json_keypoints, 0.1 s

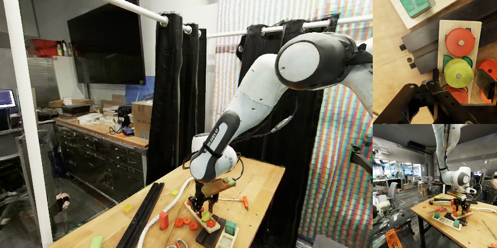R 558 -21 50, -8 0 -100, 22 98 -2, 48. Camera 136 468 606, 71 -65 -25, -68 -74 -1
{"arm": {"points": [567.5, -21.1, 169.8, 550.7, -54.7, 50.8, 565.6, 12.2, 49.6]}}

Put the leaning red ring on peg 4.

{"arm": {"points": [565.6, -20.9, 171.2, 548.1, -54.4, 52.3, 563.0, 12.7, 51.1]}}
